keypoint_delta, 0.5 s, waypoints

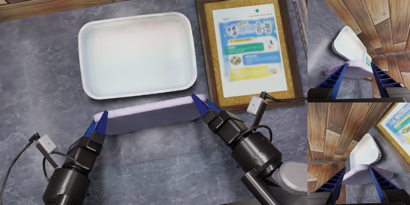R 124 792 98, -50 42 76, 57 82 -8, 77. L -142 792 47, 22 43 88, 52 -81 26, 77. Camera 1011, 0 99 11, 100 0 0

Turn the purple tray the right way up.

R502520457495450493477451529 L508521462498449500503449538
